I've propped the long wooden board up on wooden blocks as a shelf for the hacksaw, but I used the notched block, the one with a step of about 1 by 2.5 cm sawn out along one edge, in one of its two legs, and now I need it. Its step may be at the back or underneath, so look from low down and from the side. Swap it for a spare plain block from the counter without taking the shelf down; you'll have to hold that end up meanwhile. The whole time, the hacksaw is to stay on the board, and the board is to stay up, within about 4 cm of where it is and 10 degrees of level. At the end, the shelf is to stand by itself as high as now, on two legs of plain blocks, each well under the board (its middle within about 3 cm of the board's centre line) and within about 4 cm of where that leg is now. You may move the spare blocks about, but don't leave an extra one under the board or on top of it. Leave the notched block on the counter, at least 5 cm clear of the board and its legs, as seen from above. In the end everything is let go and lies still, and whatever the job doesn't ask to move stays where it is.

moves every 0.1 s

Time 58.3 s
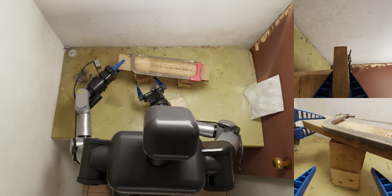C573 R501789362455520587589500546100e593757282 L472777386567502574503400499021e430765271

R503501495 L501501500
R502501494499498500500
R503501495
R503502495500498500500
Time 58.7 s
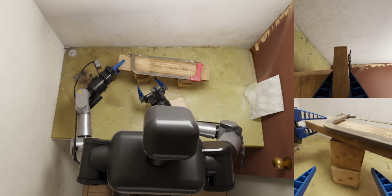C573 R502788360454520586588499547100e595757282 L472777386567501574503400500021e430765271

R502502495 L501500500
R502502496
R501501498
R501501499
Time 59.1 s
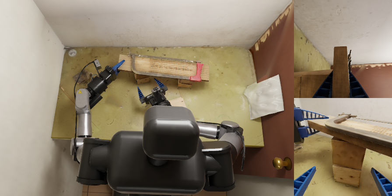C573 R502789359452520586587500549100e596756281 L472777386567501574503400499021e431765271

hold
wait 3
L500501500500500500540
L500502500500500500540
L500503500500500500540
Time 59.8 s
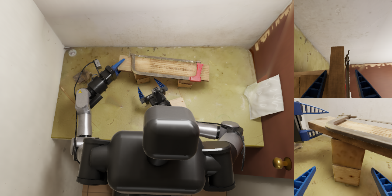C573 R502789359452520586587500549100e596756281 L473777386567501574502400499055e431766271

L499504500499500500521
L497503497499500500507
L495502495
L491503492
